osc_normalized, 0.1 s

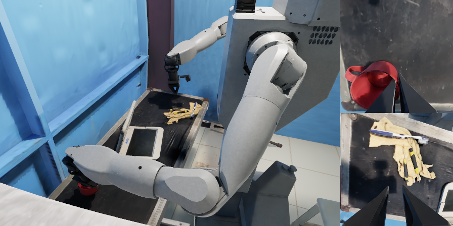R 372 -355 134, -14 -1 -99, -5 100 0, 28. L 610 346 71, -5 -24 -97, -98 21 0, 6. Camera 234 882 824, 11 -82 -56, -99 -14 0

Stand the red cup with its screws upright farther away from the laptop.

[0.000, 0.000, 0.000, 0.000, 0.000, 0.000, 0.35, 0.026, 0.015, -0.017, -0.002, 0.004, 0.003, 1.00]
